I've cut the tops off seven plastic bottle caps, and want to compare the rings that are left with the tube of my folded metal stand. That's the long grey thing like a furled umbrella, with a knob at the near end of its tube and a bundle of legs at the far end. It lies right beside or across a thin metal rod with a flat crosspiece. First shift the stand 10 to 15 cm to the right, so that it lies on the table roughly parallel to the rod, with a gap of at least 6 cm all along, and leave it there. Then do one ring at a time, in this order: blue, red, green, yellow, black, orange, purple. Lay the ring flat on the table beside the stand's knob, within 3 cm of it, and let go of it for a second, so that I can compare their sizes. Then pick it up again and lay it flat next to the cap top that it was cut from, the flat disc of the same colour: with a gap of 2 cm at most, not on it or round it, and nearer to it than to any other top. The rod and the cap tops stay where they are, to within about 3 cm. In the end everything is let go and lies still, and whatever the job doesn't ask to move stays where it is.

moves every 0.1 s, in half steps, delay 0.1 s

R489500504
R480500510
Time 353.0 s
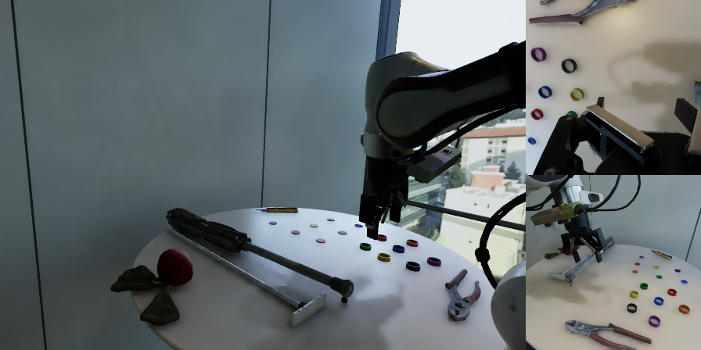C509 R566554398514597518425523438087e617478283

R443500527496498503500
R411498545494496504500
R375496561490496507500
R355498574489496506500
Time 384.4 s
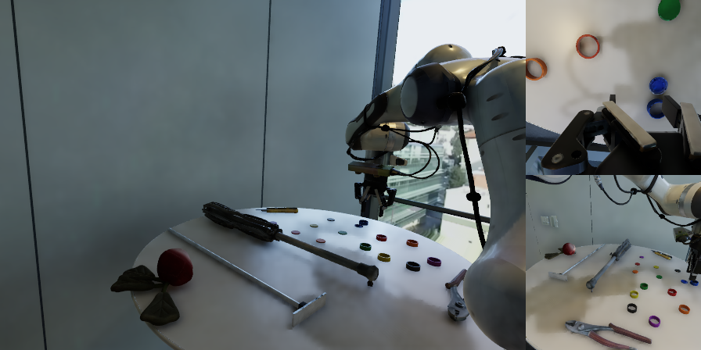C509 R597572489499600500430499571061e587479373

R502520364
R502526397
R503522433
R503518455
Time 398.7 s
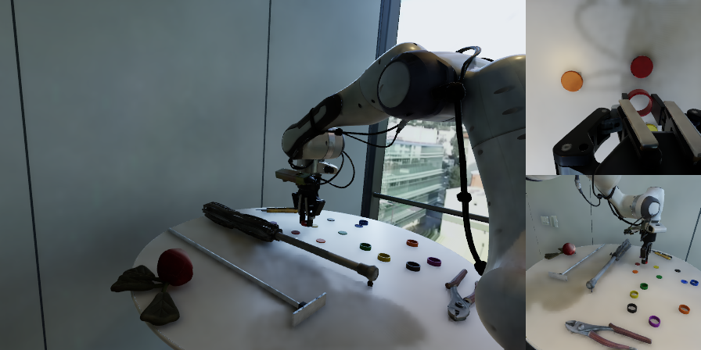C509 R538579484500600500443500582033e573481373

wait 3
R499506502
R497512505
R497524507
R496536509
R498534510
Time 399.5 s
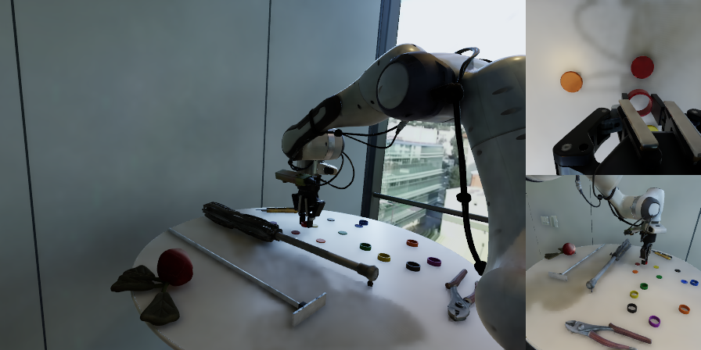C509 R538581484500600499444501583033e572481374

R497528512
R496516514
R496508514506500501490
R496504514506500501519
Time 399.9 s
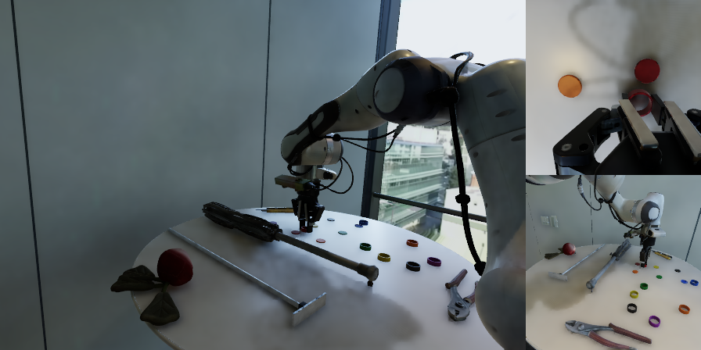C509 R538585484501600497444503582033e572482375

R496504514506500501519
R498504514506500501519
R498504514506500501512
R499490511
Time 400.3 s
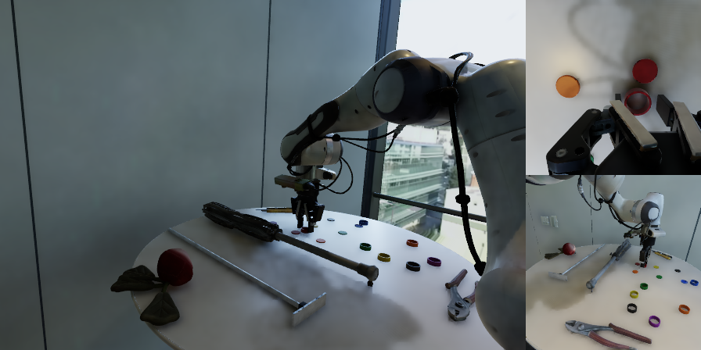C509 R538584485500600499444501583052e572483375

R499474506
R511446494
R525422481500498500500
R558422446498492499500
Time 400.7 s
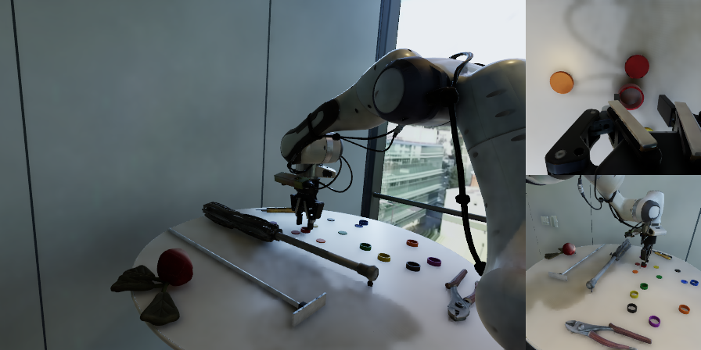C509 R538581487499600501444499583052e573481373

R591428414496488498500
R620454384496482498510
R639476362495478497510
R644488353496476498507
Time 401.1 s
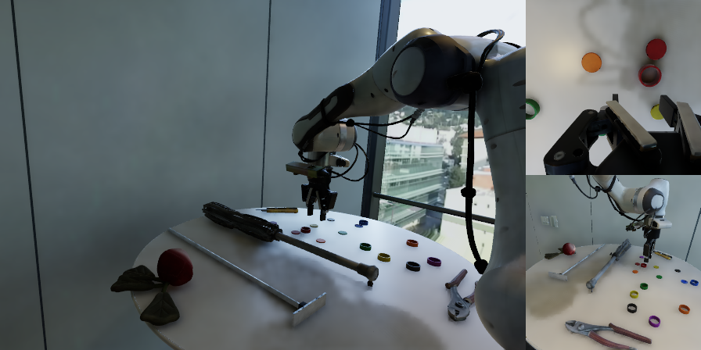C509 R551572478500600500441500581062e578474364

R643494355501476498500
R628502363503476499500
R614508374503476499500
R582518399503480499500
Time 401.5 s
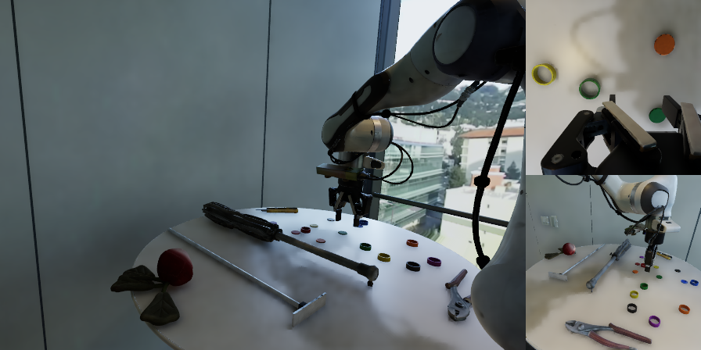C509 R571572462499600499436500577062e585467351

R557526425504482497500
R532526451504486497500
R517520468504488497500
R512510479502490496500
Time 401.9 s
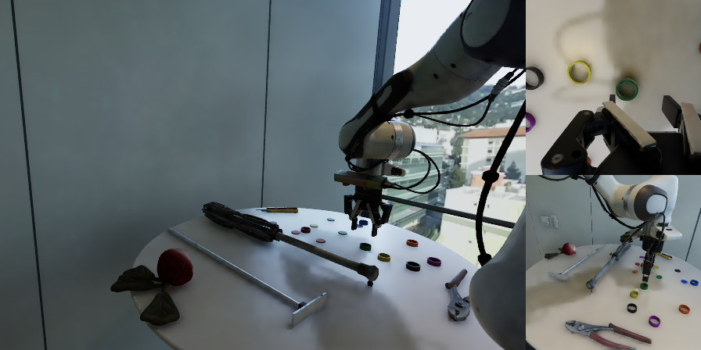C509 R577576454498600499433500575062e589464344

R511502485502490496500
R510498487504490497500
R510498487504490497500
R510498487502490496500
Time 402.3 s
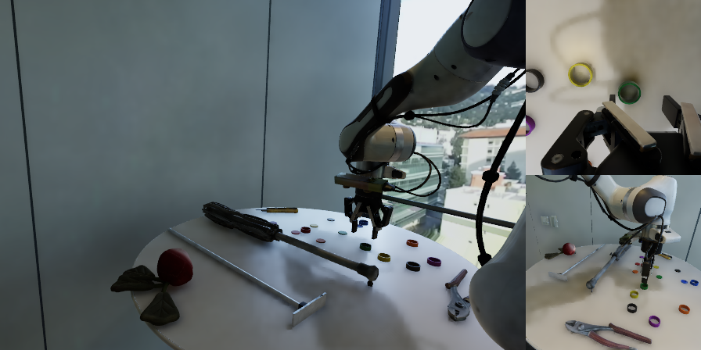C509 R577577454499600499433500574062e589464344

R510496487502492496500
R507496490
R503498495
hold
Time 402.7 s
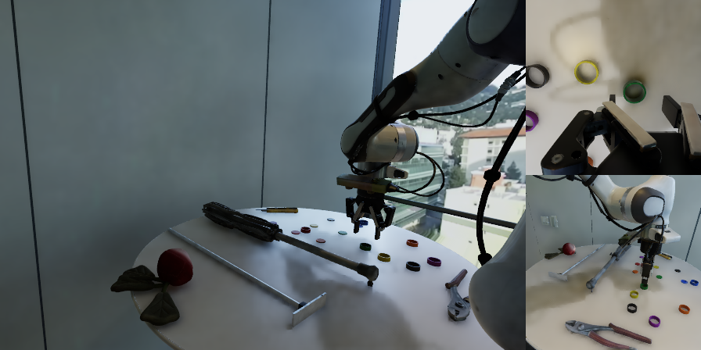C509 R578576452500600500430500571062e589464342

hold
hold
hold
hold
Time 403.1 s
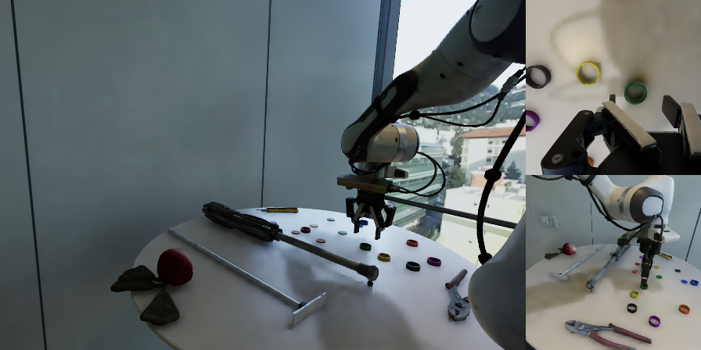C509 R578576452500600500430500571062e589464342

R501508503
R499516502
R499530502
R499542502
R498546504
R497546505
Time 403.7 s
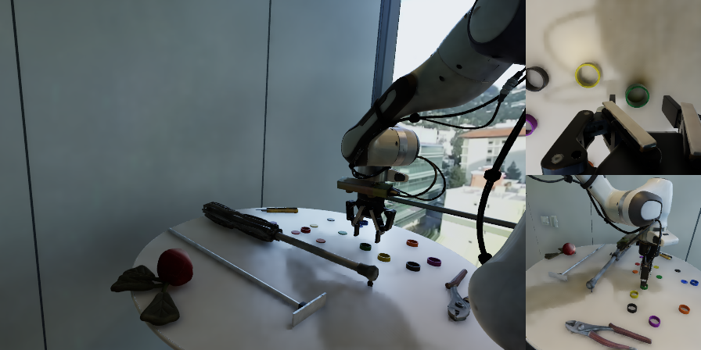C509 R578580452500600501430500571062e589464343

R499536506
R499526506
R497516505
R497510505
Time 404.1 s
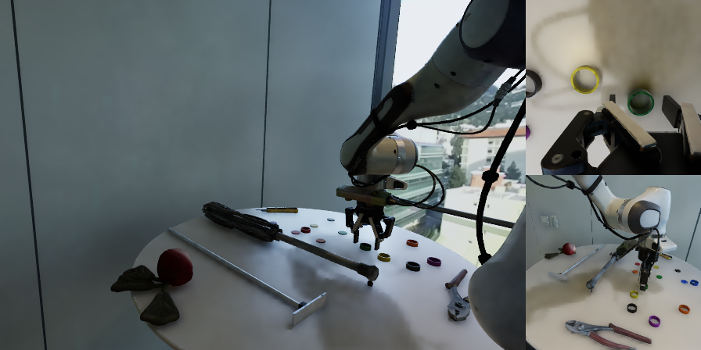C509 R578584452501600500430500571062e588464345

R497506505499502502460
R497506505499502502460
R497506505499502502460
R497506505499502502460
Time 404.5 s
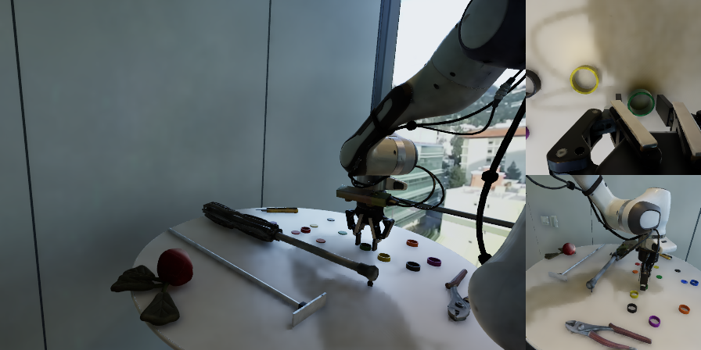C509 R578585452501600500430500571038e588465345

R496504505499502502462
R496504503499502502467
R496490503499502502467
R496476503499500502467
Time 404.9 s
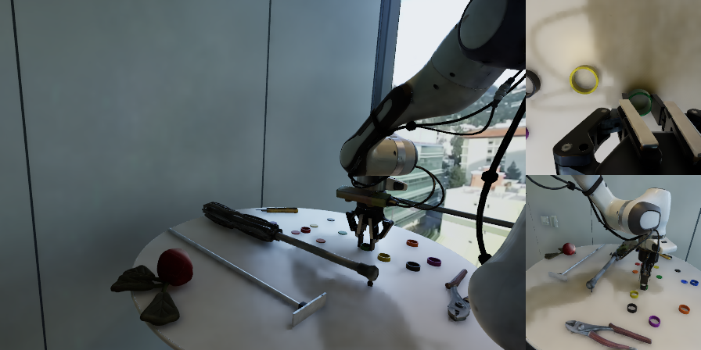C509 R578585452500600500430500571032e588465345

R496446494
R495418482
R491406439
R485402400
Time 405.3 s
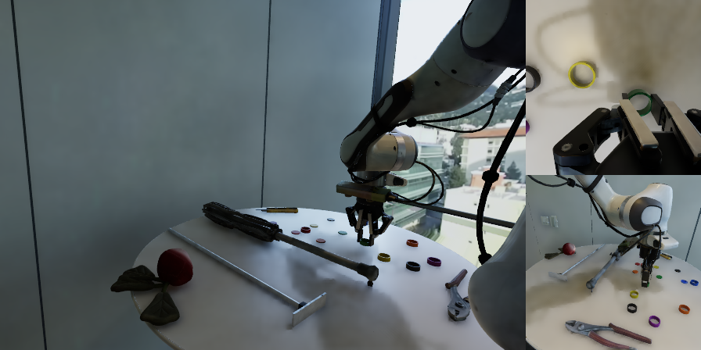C509 R578579452500600501430499571032e589464341

R482424359
R480448330
R482470315
R485482310500504496490
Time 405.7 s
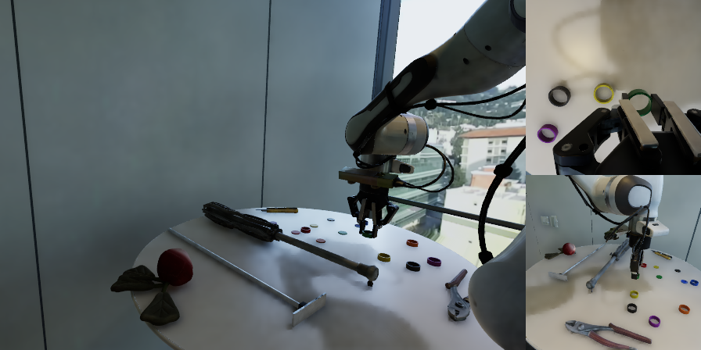C509 R574570436498600500429498570032e593462325

R490488328501504494490
R493490345501504494490
R500490381503504495490
R506492412503504495490
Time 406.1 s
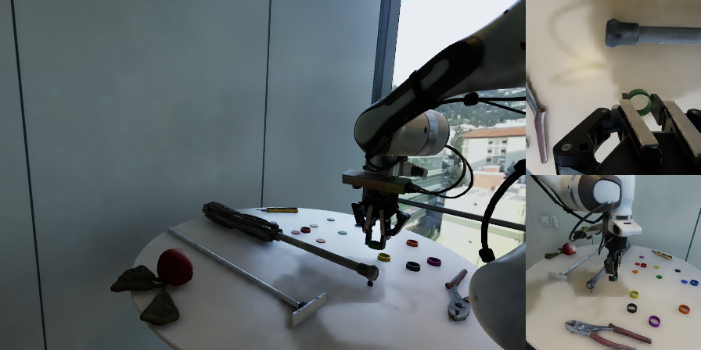C509 R570570415498600500429499571032e597464306

R509492442501504494490
R509494462500502496490
R508494473498502495490
R507496479498502495490
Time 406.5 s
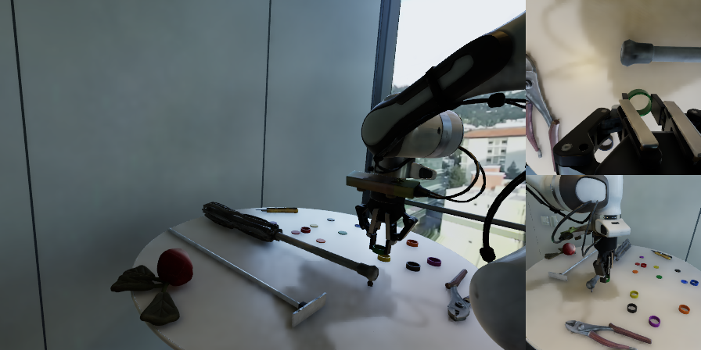C509 R570569411497600501429497571032e599466299

R507496479498502495490
R507494479498502495490
R506494483498502495490
R505494489
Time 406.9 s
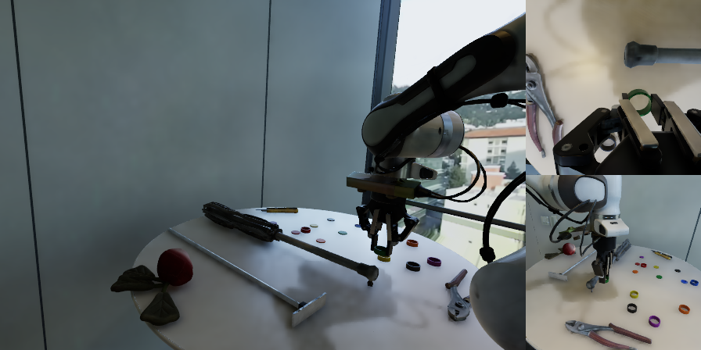C509 R571569409499600500430499571032e600467298

R503496493
hold
hold
hold
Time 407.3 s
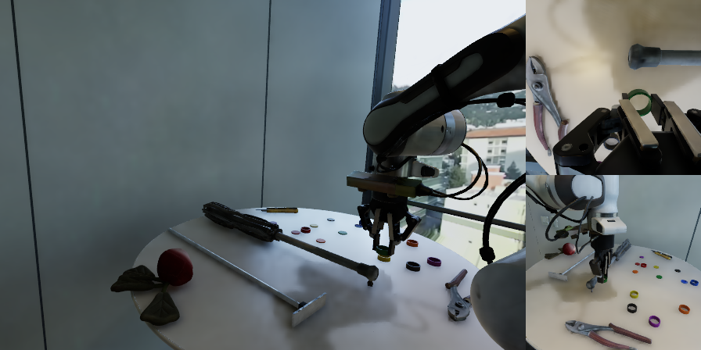C509 R571568408500600500430500571032e600467296

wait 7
R501510503
R500518504
R500540504
R499558506
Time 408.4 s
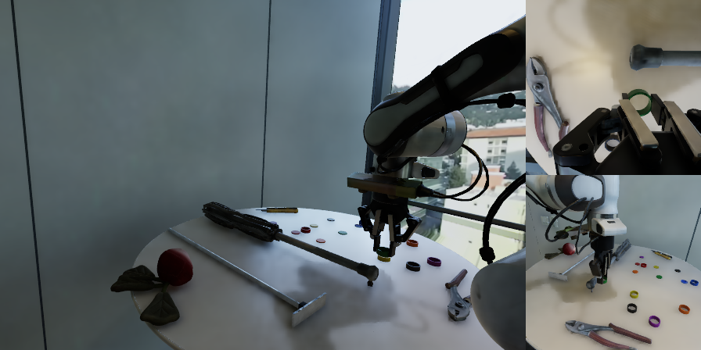C509 R572570407500600499430501571032e600467297

R498570508
R498574508
R493566506
R490556502
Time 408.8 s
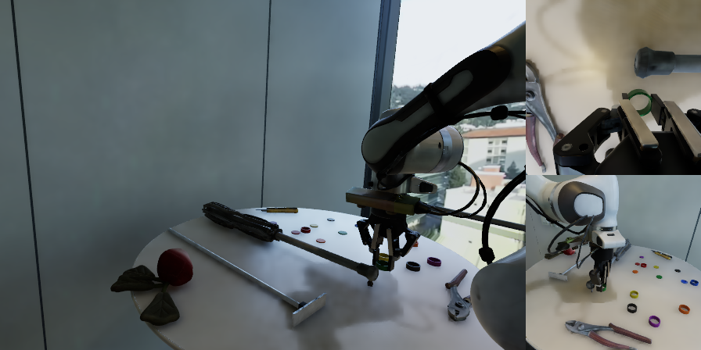C509 R571580407500600498430502571032e599466301

R488538503
R488526503
R489514506506502501490
R492508507506502501490
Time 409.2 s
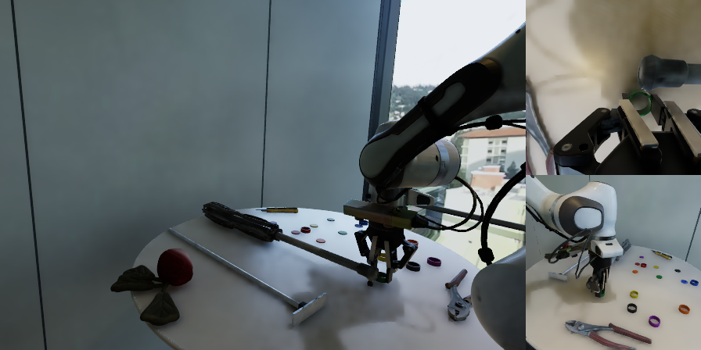C509 R570584406500600498430502571032e599465304

R494506508506502501540
R496504509506502501540
R496504509506502501540
R496504509506500501534
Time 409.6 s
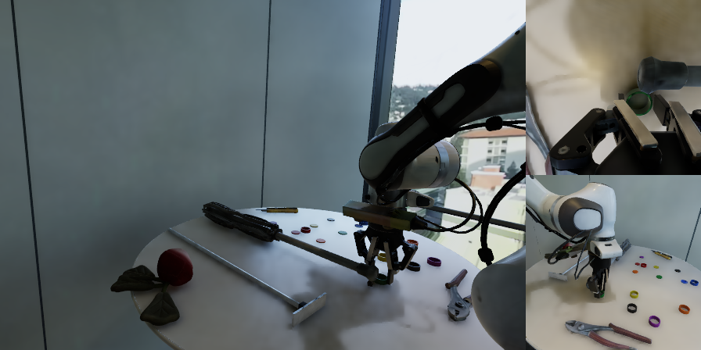C509 R570584406500600498430501571051e599465304

R497504505504500500525
R498502504502500501516
R501500503502500501507
hold
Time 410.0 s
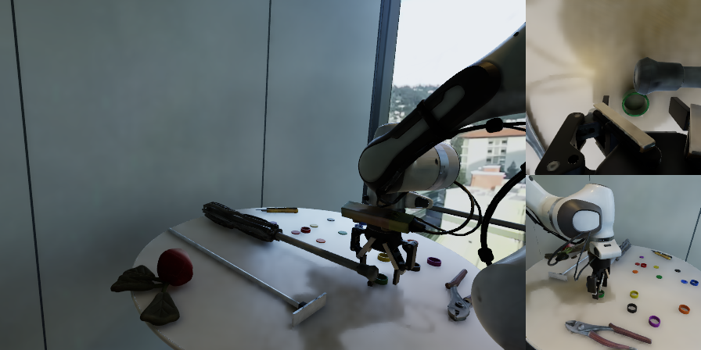C509 R569585407500600500430500571076e599465304

hold
hold
hold
hold
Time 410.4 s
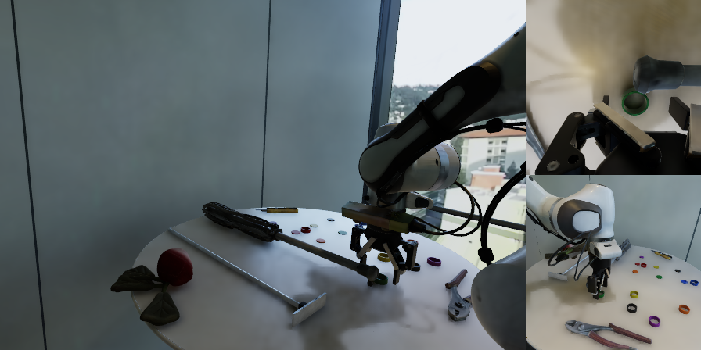C509 R570585407500600500430500572076e599465304

hold
hold
R499502497500500500460
R499504497500500500460
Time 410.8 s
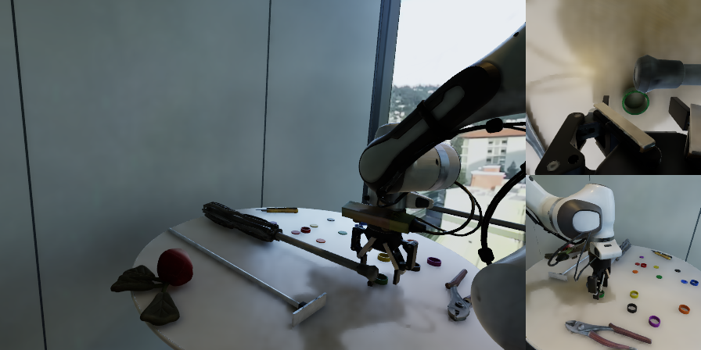C509 R570585407500600501430500572072e598465304

R498504499500500500460
R500502500500500500460
R500500500500500500460
R500500500500500500460
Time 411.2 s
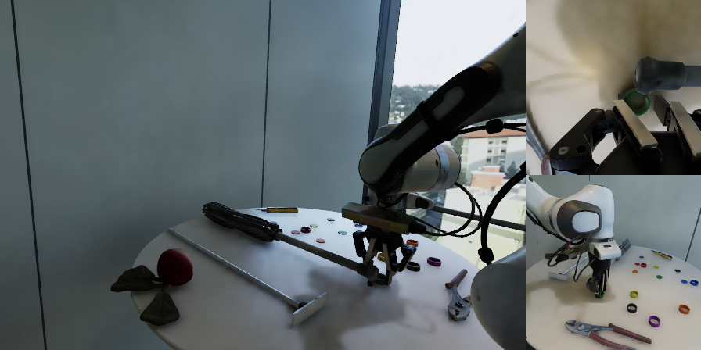C509 R570585407500600501430500571033e598465303

R500500500500500500467
R500500500499500502467
R499484502499500502467
R499470502
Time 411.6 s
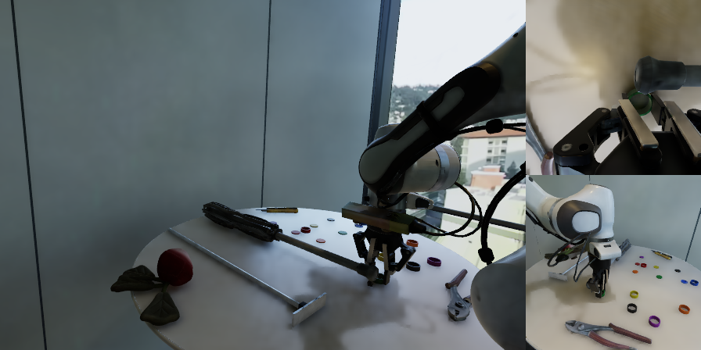C509 R570585407500600501430500572033e598465303

R502440529
R504416553
R509416595
R513428628494498499490
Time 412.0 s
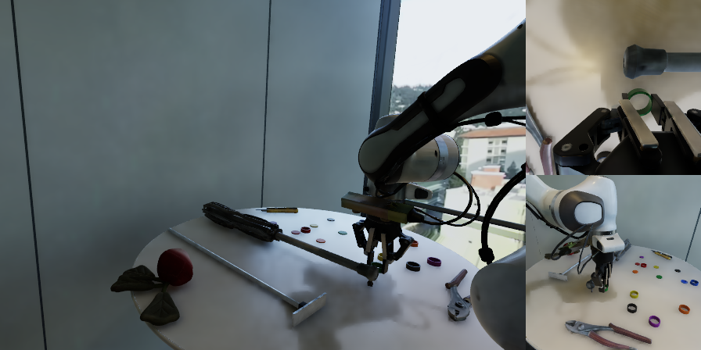C509 R570576413500600504431497572033e598464305

R518460656491498500490
R519488672487498499490
R519508681486498498490
R515516686486496498490
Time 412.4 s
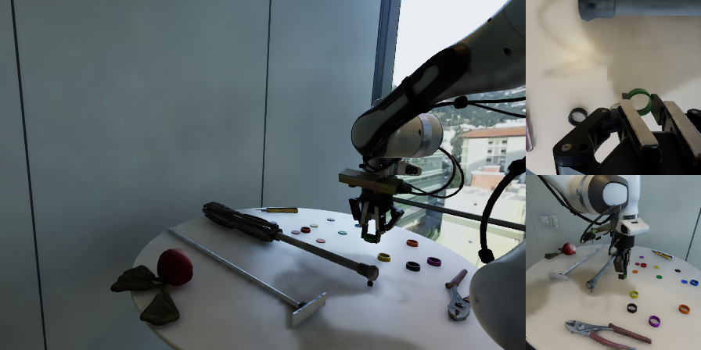C509 R573569435499600506431495572033e594463321

R512516688487496499490
R512512688487496499490
R511508686489498499490
R511506684489496499490
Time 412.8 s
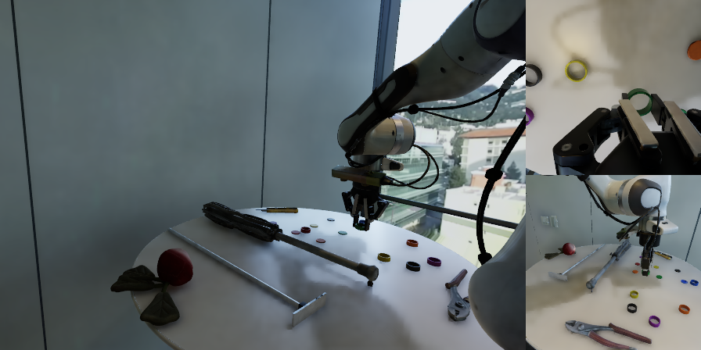C509 R575571462500600505431497573033e588465345

R509518670489496499490
R507530655489496499490
R503542616491496500490
R501548584491496500490
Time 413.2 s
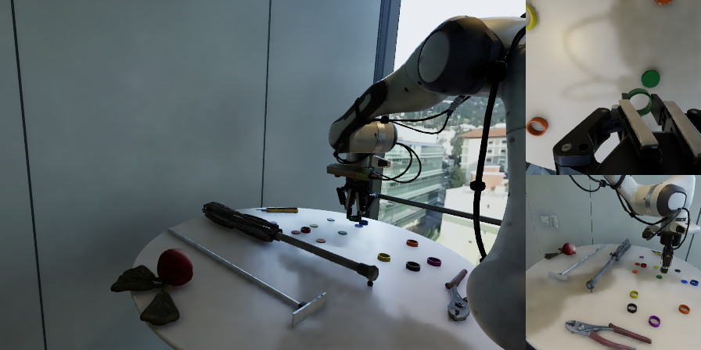C509 R577574484500600504431498573033e584473364

R498538547491496500490
R495524524493496501490
R493508510493496501490
R495498502493496501490
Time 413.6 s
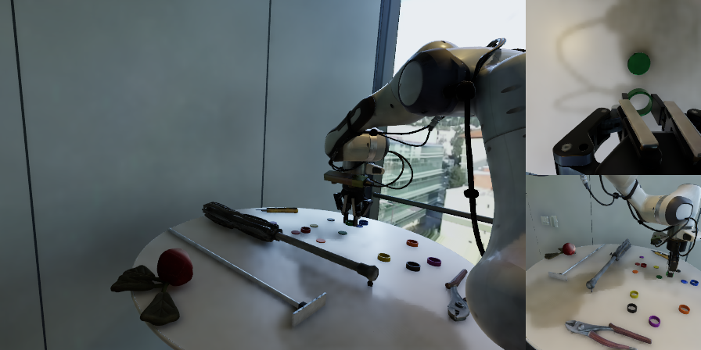C509 R577580490501600503431499573033e583478373

R494494499495496502490
R495496497495496502490
R495498496493496501490
R495498496493496501490
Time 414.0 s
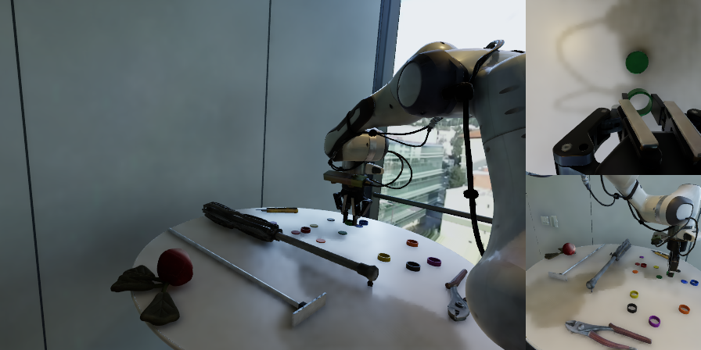C509 R577579490501600502431499572033e583479373

R496498498495498502490
hold
hold
hold
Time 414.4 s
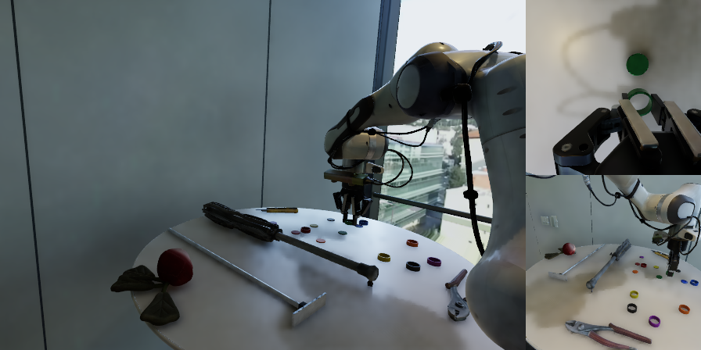C509 R577579490500600500430500572033e582479374

hold
hold
hold
hold
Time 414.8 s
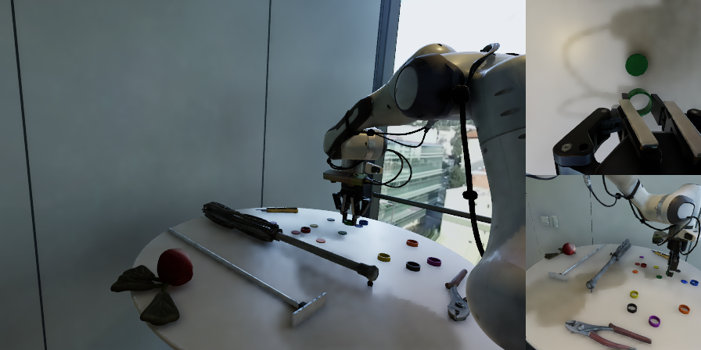C509 R577579490500600500430500572033e582480374

hold
R497506501
R496514505
R495526506
R494536508
R496534509
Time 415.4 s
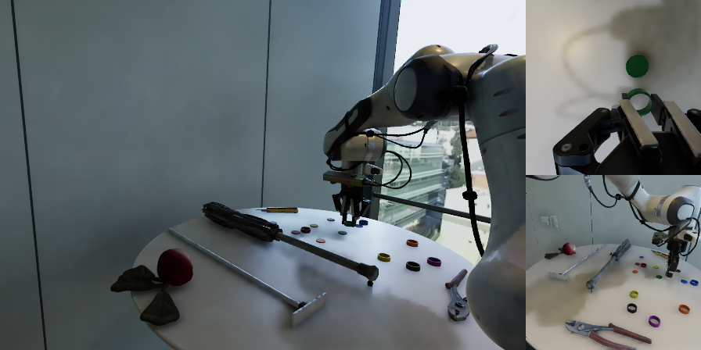C509 R576581490500600499430501572033e582480375

R497528512
R498516514
R498508514
R498504514506500501519
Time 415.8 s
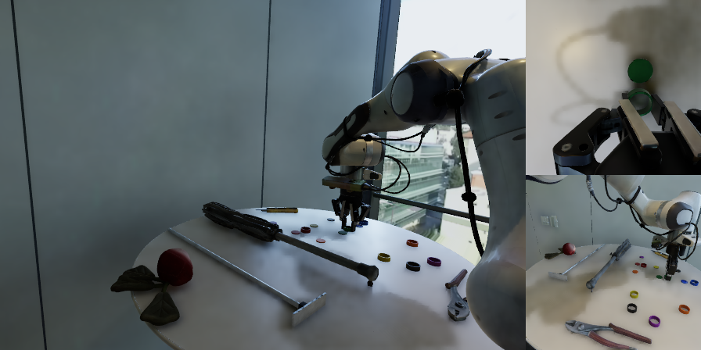C509 R576585489500600497430502572033e581482376

R499504513506500501519
R499504513506500501519
R498504508504500500512
R498492504
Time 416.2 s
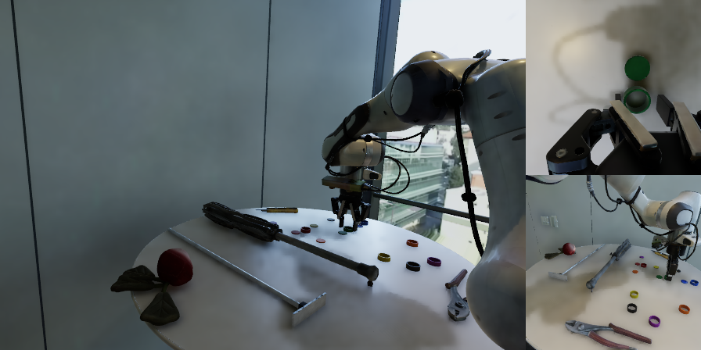C509 R576585491500600499430500572052e581482376

R498476499
R501450489
R502426477
R508420435
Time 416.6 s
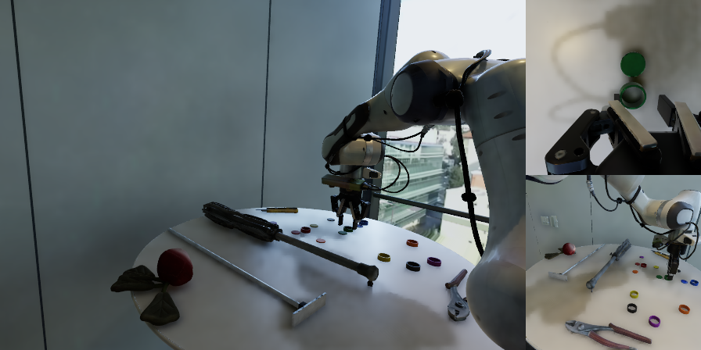C509 R576581492500600502430499572052e582480374

R514424394
R523446352495500497510
R531468320495500497510
R534484304495500496507
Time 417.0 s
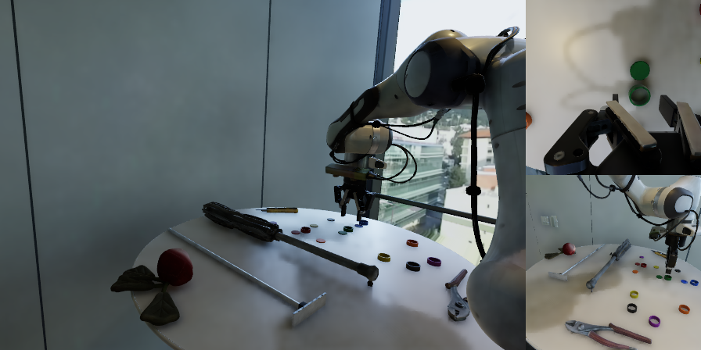C509 R577573481498600501430498572062e584473364

R534492300
R532494303
R529494306
R526502327
